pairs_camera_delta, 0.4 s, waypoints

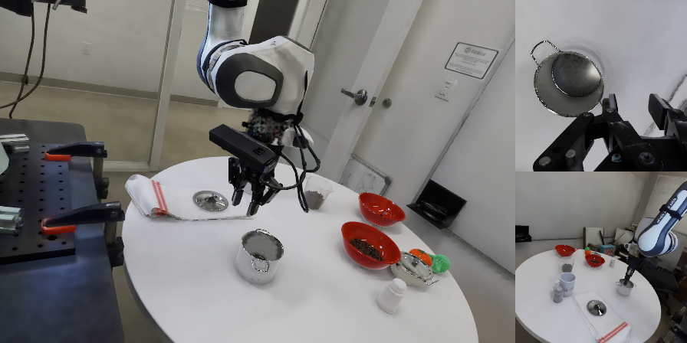R -29 75 672, -28 87 41, -74 -47 48, 41. Camera 476, 28 -86 -42

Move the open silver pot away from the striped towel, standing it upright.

position x=+19 y=+21 z=-19 rotation rx=+1.8 ry=-3.3 rz=-1.9 grip=-1
